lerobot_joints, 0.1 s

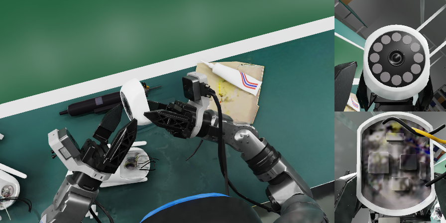R joints -25 -23 17 -9 97 28 34, 263 16 238, 30 80 52, 61 25 -75, 62. L joints -15 12 26 -40 -101 60 10, 255 50 251, 63 -72 29, -62 -24 75, 82. Camera 109 18 691, 29 -9 -95, -28 -96 0
{"right_j1.pos": -25.3, "right_j2.pos": -23.2, "right_j3.pos": 16.9, "right_j4.pos": -8.8, "right_j5.pos": 97.2, "right_j6.pos": 27.7, "right_j7.pos": 34.4, "right_grip.pos": 76, "left_j1.pos": -14.8, "left_j2.pos": 11.7, "left_j3.pos": 25.9, "left_j4.pos": -39.7, "left_j5.pos": -101.2, "left_j6.pos": 59.9, "left_j7.pos": 9.6, "left_grip.pos": 100}

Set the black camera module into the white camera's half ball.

{"right_j1.pos": -25.3, "right_j2.pos": -23.2, "right_j3.pos": 16.9, "right_j4.pos": -8.8, "right_j5.pos": 97.2, "right_j6.pos": 27.7, "right_j7.pos": 34.4, "right_grip.pos": 26, "left_j1.pos": -17.9, "left_j2.pos": 9.3, "left_j3.pos": 22.7, "left_j4.pos": -38.3, "left_j5.pos": -97.7, "left_j6.pos": 58.7, "left_j7.pos": 11.6, "left_grip.pos": 95}
